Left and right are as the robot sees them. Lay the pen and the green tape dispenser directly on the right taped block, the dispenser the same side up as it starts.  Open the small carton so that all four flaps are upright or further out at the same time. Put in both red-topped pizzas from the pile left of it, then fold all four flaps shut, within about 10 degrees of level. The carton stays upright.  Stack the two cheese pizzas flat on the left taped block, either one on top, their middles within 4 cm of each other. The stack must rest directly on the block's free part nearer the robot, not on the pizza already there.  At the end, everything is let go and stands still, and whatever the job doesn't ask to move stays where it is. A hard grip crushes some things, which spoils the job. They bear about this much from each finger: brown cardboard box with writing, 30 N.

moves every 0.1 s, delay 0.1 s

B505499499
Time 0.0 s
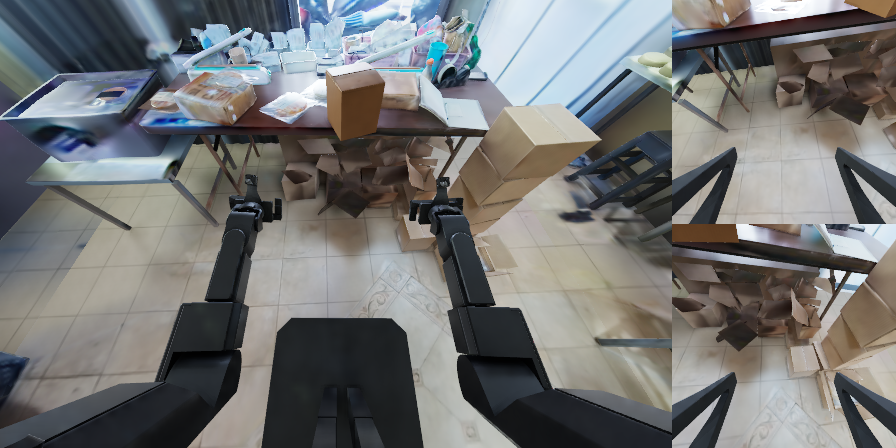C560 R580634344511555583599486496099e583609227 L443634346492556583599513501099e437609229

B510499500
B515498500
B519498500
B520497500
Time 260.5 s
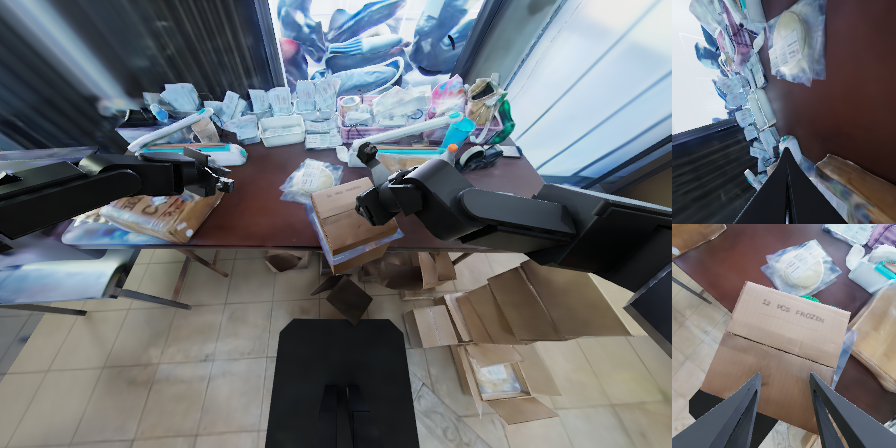C560 R519591316462584538572501569049e611555284 L426598349531564570473577442000e373530259

R538494534502488497500
R539494536501488497500
R535496537501488497500
R532498538501488497500
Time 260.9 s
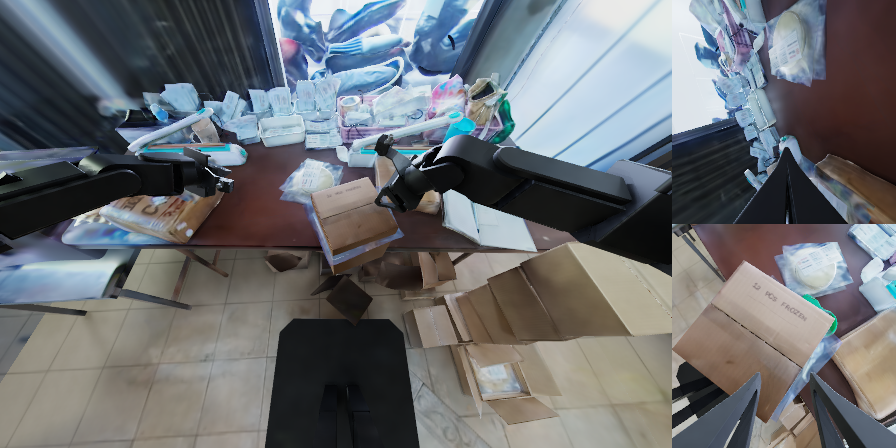C560 R529592325455585527551500586049e621545280 L426598349531564570473577442000e373530259

R526503537500490497500
R523508538500493497500
R514514535500495498500
R504516535500497499500
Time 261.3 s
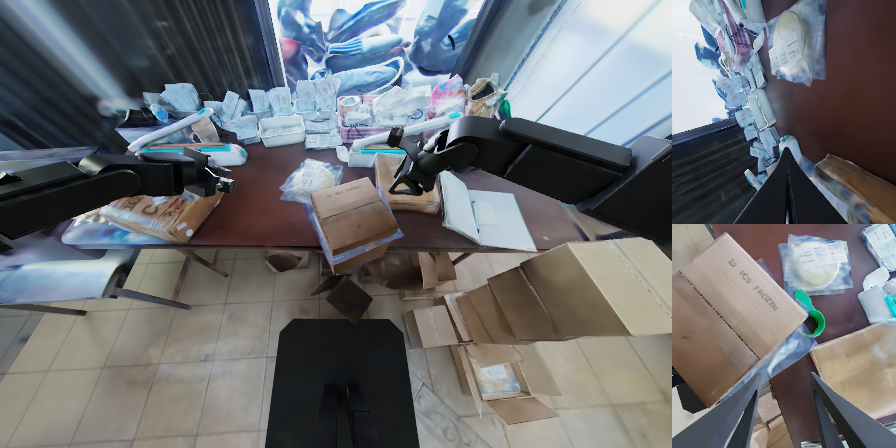C560 R537597336454587518537500593049e620541283 L426598349531564570473577442000e373530259

R496518532501497499500
R495518532501498499500
R494518530500497499500
R494518531501497499500
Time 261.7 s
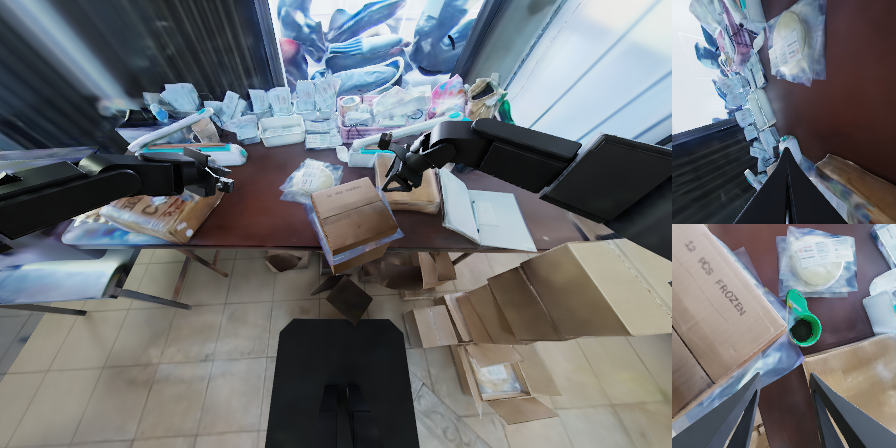C560 R533607345453587514529501596049e611544290 L426598349531564570473577442000e373530259

R494517532501498498500
R495518531501498498500
R494517533501498499500
R494517532501498499500
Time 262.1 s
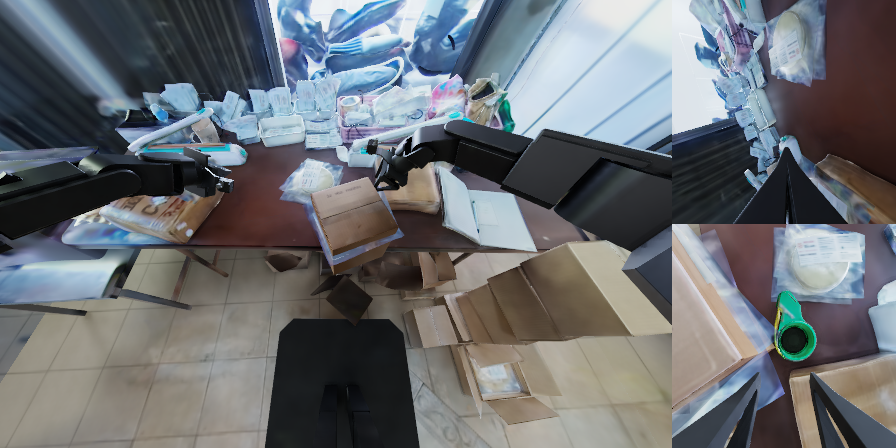C560 R528617353452587510522501597049e600546297 L426598349531564570473577442000e373530259

R500507524
R501505521501501498500
R501505522501499499500
R497507524
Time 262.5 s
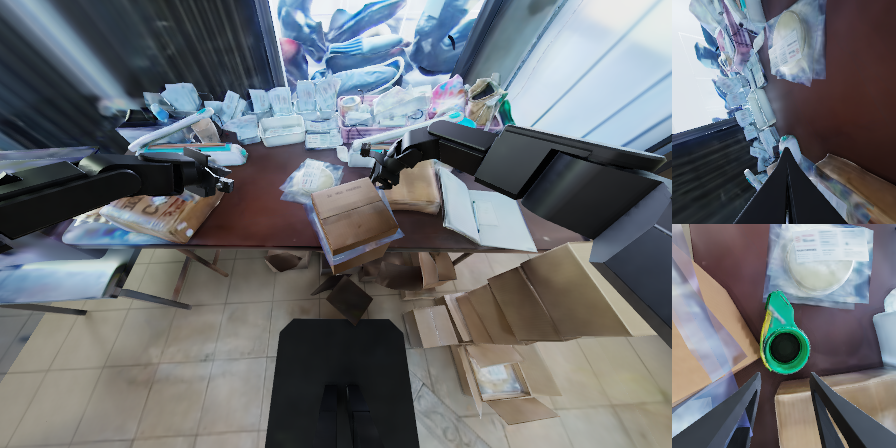C561 R530629360453588509520501598049e592551301 L429603350532564570473577442000e375534261

R497500517501500499500
R501499514
R503499516502500499500
R501498516
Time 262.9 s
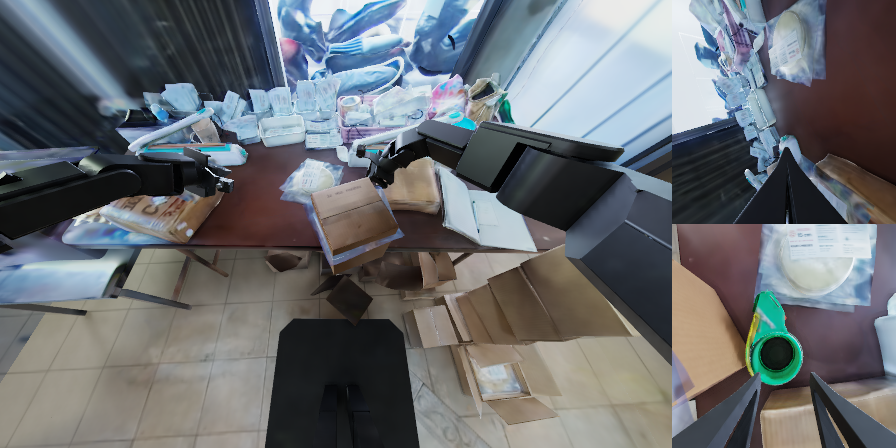C561 R528633363453588508519501598049e583551305 L429603350532564570473577442000e375534261

R498496514502500499500
R499496513502499499500
R500496513
R500496514
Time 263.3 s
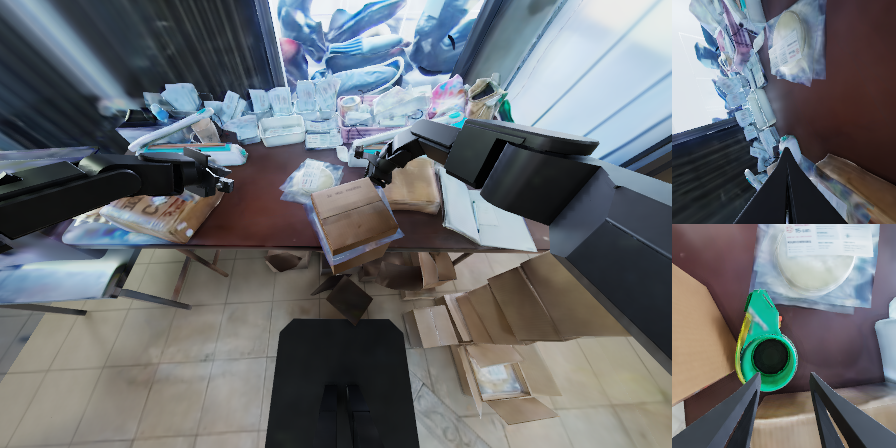C561 R527635365453588507517501599049e576551307 L429603350532564570473577442000e375534261

R500495513501500500500
R502494510
R503491511
R503490508
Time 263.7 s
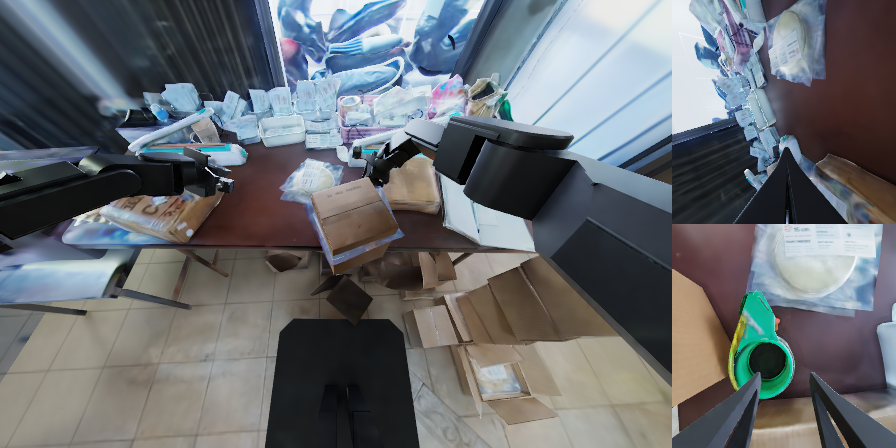C561 R526636366453588506516502599049e570550308 L429603350532564570473577442000e375534261

R504490508
R502490508
R502490507
R502492506
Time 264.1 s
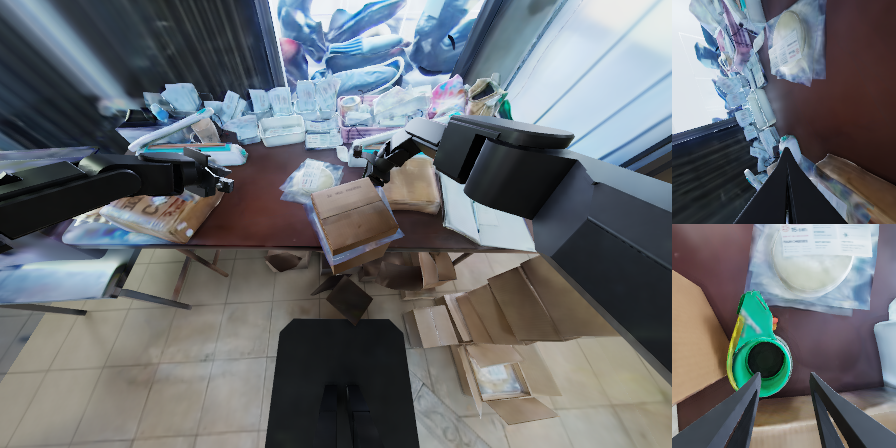C561 R526635368453588507517501599049e570550308 L429603350532564570473577442000e375534261

R501496502
hold
hold
R501498501
hold
R501498501
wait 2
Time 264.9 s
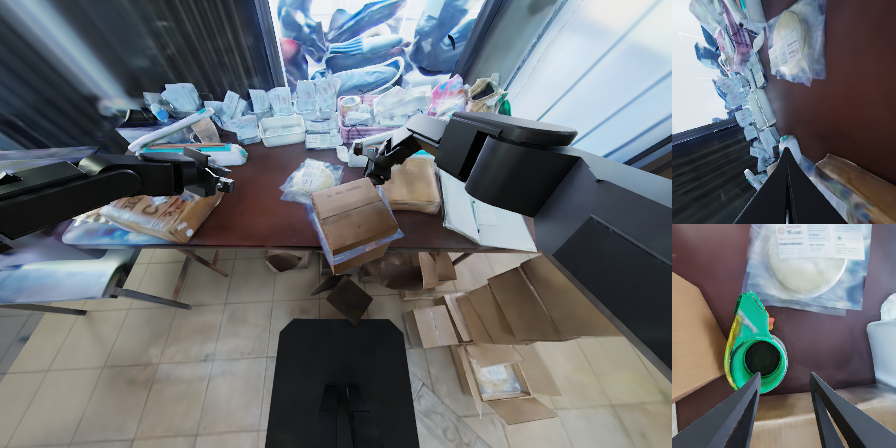C561 R527634368454588508517500599049e570549309 L429603350532564570473577442000e375534261

hold
R498499500
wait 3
R496503500
R494506499
R494510499
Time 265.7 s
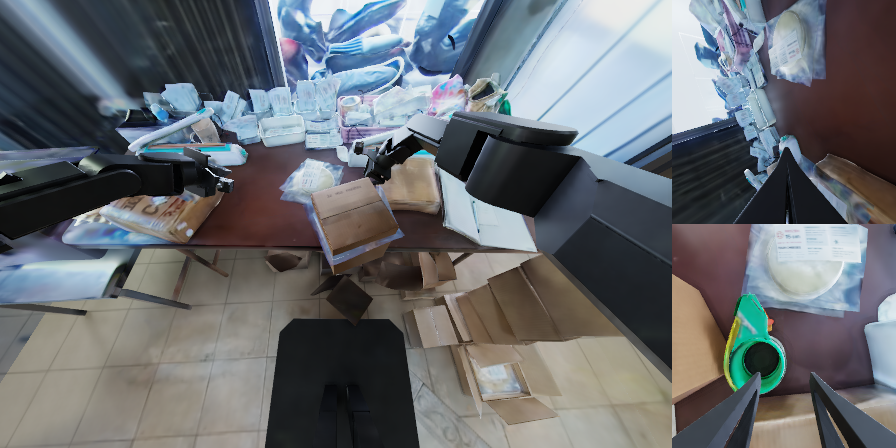C561 R526634369453588508517500599049e568549309 L429603350532564570473577442000e375534261

R494512498
R496515497
R498516497
R501516497
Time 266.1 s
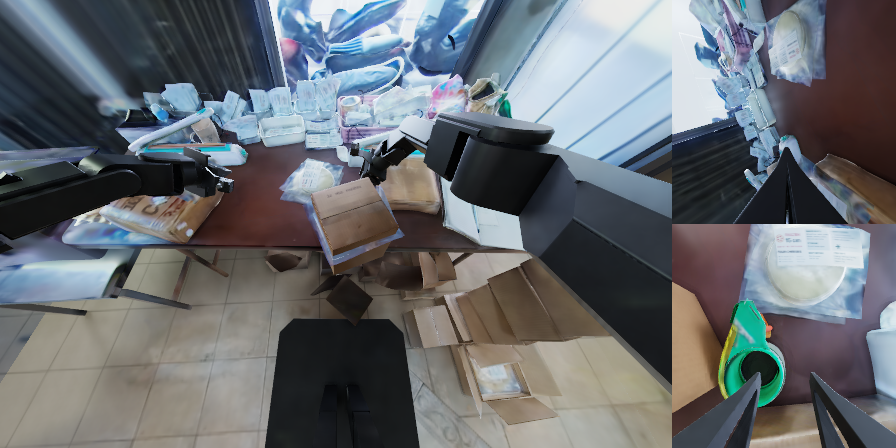C561 R523636369451587508516499599049e561549309 L429603350532564570473577442000e375534261

R502517497499501497500
R504515495498501497500e491509498
R504518495 L500498501
R499517496 L500498501
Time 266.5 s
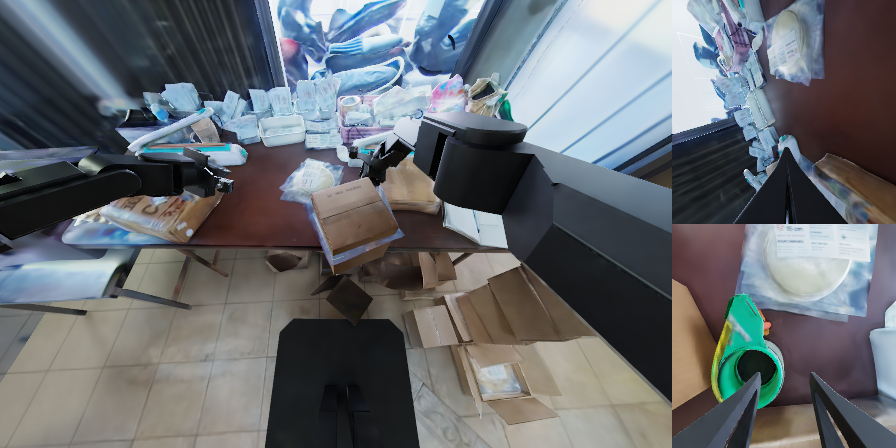C561 R526636370455589509516498599049e556547310 L429602349531565569472576441000e376533259

R495518495 L501496502
R495517496 L504496504
R497514496 L505493506503501498500
R497514496 L504491506503501498500
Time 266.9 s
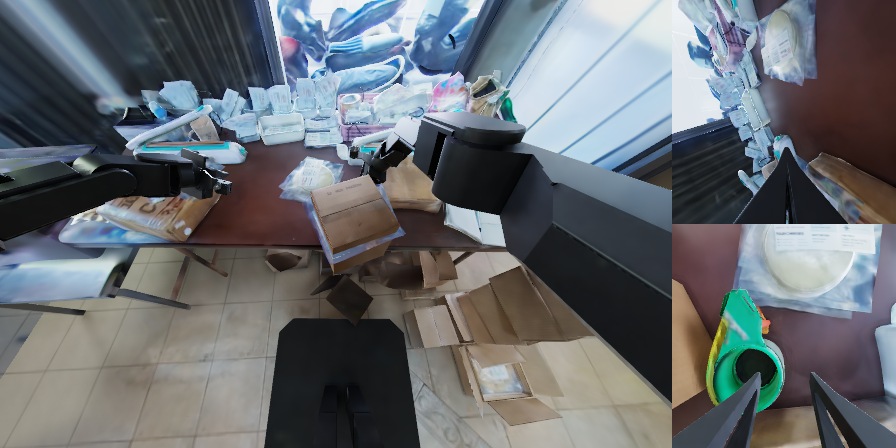C561 R525636369454589508515499599049e556547310 L429602347531566568472575440000e376532258

R497515496 L502491505
R497516496 L502489506503500499500
R497517496 L503488507504500499500
R497517497 L504490506503500499500
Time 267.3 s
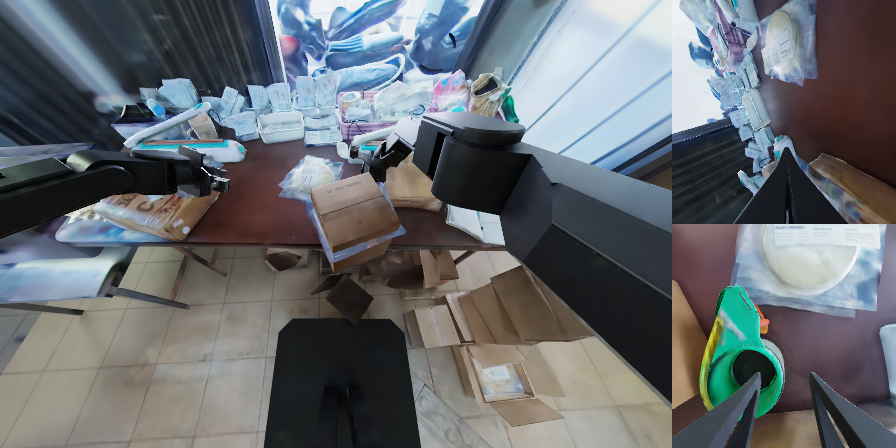C560 R518634367454589509517499599049e547546307 L421598346532566568472575440000e367529258

R497516497 L503490505
R498512497 L503489507503501499500
R499509497 L503490506503501499500
R499507497 L503489506503500499500
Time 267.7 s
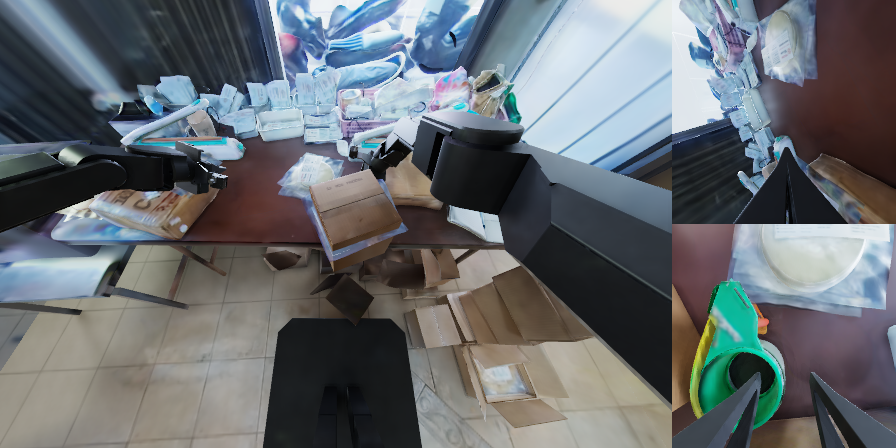C560 R522636369454588507514499599049e553547309 L426597345530566568473575439000e374530255

R499506497 L502489505
R499506496 L503489505
R498506496 L503489505
R499506496 L503489505
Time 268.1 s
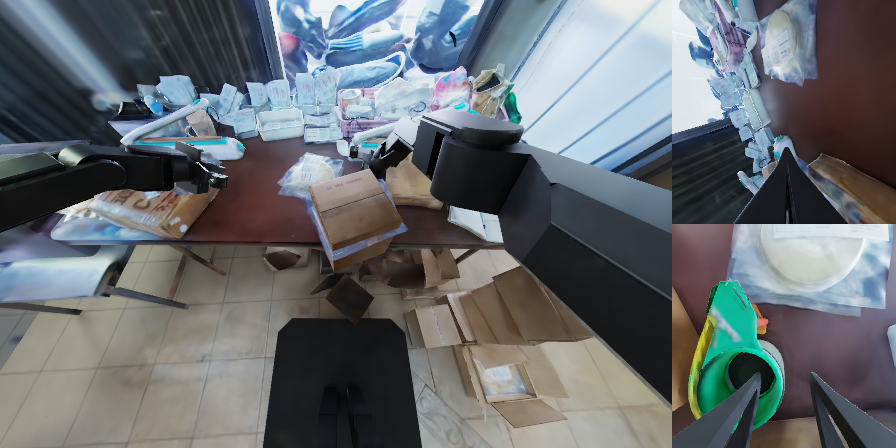C559 R521631376454588509517499599049e550542315 L425592355532566568472575440000e370524265

R499506496 L503490504
R500506497 L502494503
R501504498
hold
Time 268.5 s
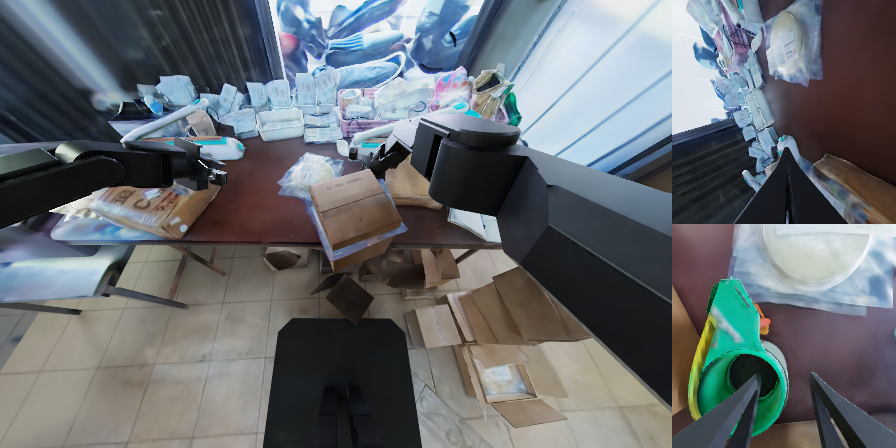C559 R520632375454588508517500599049e550542315 L425589355532565569472576442000e370524265

hold
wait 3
R500501501501500500460
R500501501500500500460
R500501499500500500465
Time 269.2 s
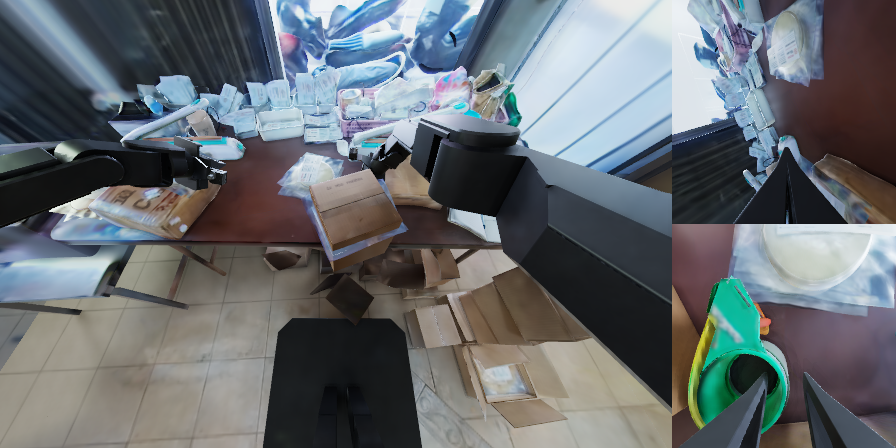C559 R520632374454588508517500599015e550543315 L425589356532565569472576442000e370524265

R500501500500500500486
R500501500500500500490
R500500500500500500490
R500501500500500500490
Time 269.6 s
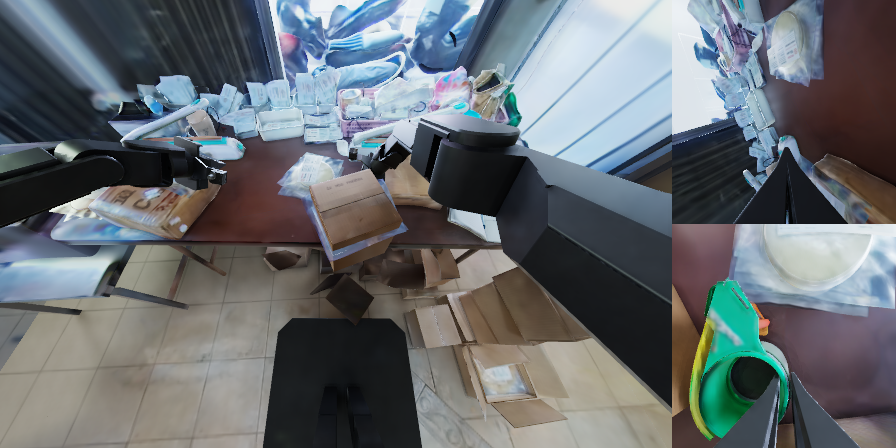C559 R520632374454588508517500599011e550543315 L425589356532565569472576442000e370524265

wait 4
R501498500
R501495500
R500492501
R500489500 L500503497
R500478500 L500502497
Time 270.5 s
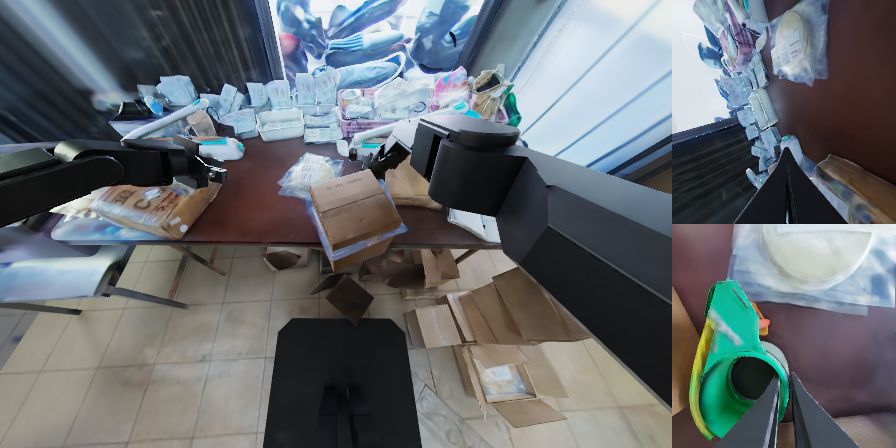C559 R521632374455589508517500599011e551542315 L425587357533562571474578443000e370523265

R499467501 L502504496
R500459501e577492498 L501508493496501501500
R499450502e587493496 L506504493496502501500e500500501
R497443503503498507490e574491495 L508500497
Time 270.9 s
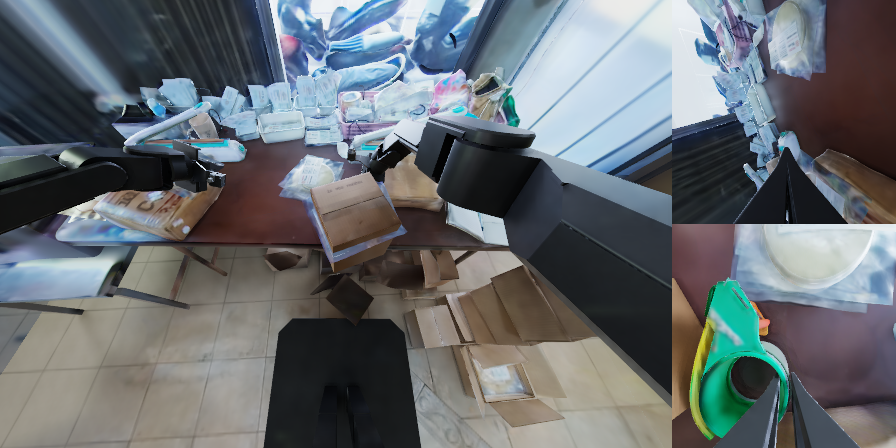C560 R518631366459591507520502598011e557546306 L419594348531564570473577442000e367528257

R492450501503496505490 L510502498
R485458500503496503490 L509506496
R484467504503497504490 L509506496
R491478505503498504490 L508506496
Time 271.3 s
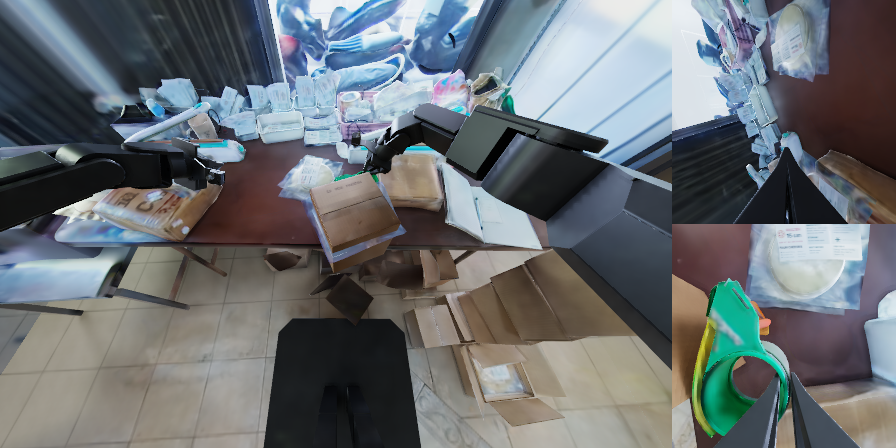C560 R520620371456590506517501599011e575545311 L422593353530563571474578442000e371528260

R498488505 L505506496
R499490504 L504506497
R499490504 L504504498
R501491504 L504502499
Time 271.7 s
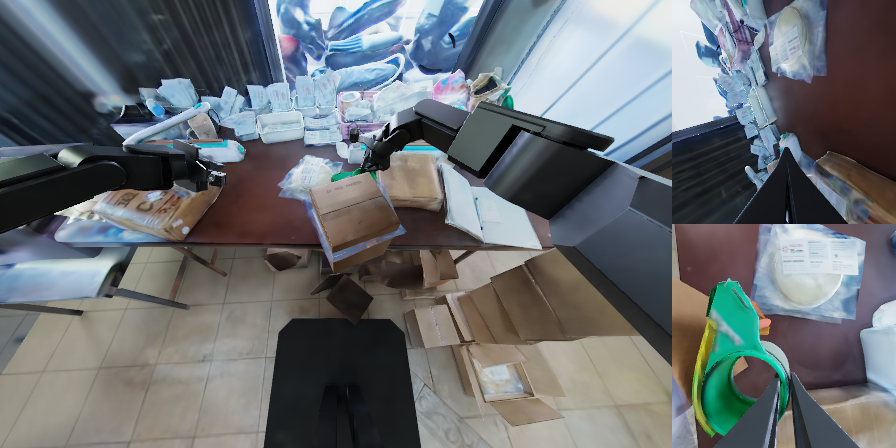C560 R519618371455589506515501599011e576544311 L422594352531564571474577442000e371528260

R501491504 L504501500
R500492504 L503501500
R499494503
R499497501
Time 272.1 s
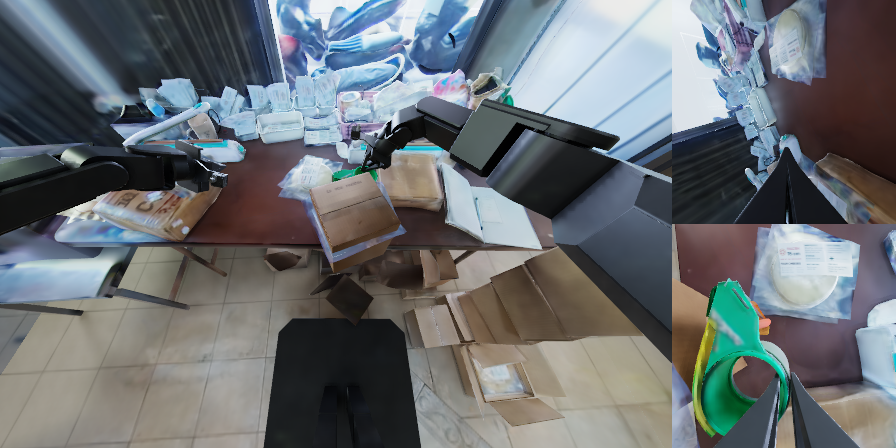C560 R519616372454589508516500599011e577543311 L423594352531564571474577442000e371528260

hold
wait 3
R513500501500507500490
R528499502499515500490
R539503499499517500490
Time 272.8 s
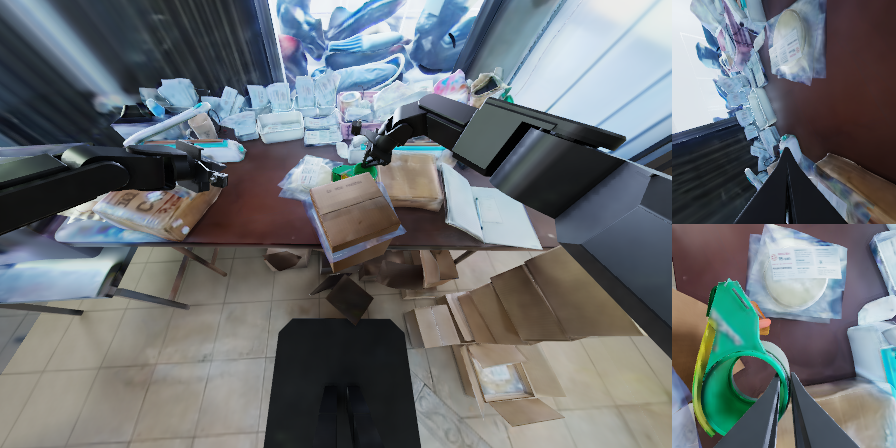C560 R523612375454588514527499596011e582544309 L423594352531564571474577442000e371528260

R539510495498517499490
R531507493498516501490
R527502495500515501490
R529502496500516501490
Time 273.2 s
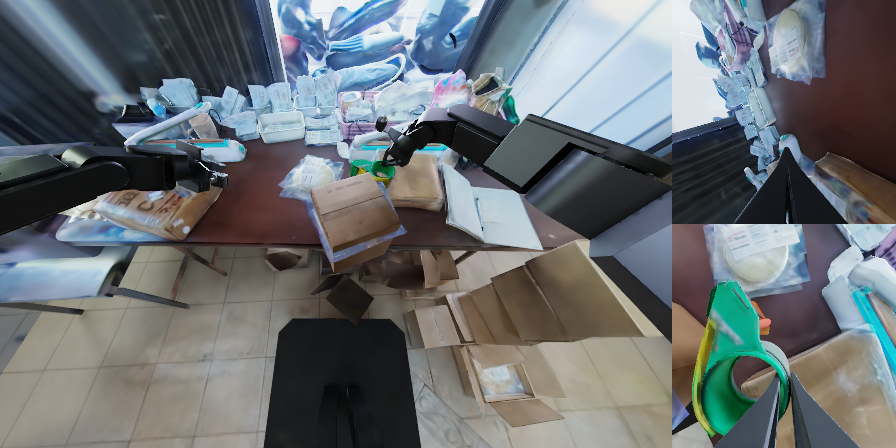C560 R535614370460588524551499586011e591547296 L421594348532564570472577443000e367528258

R532503496499517501490
R533505496499517500490
R531504496499516500490
R529504496499515500490
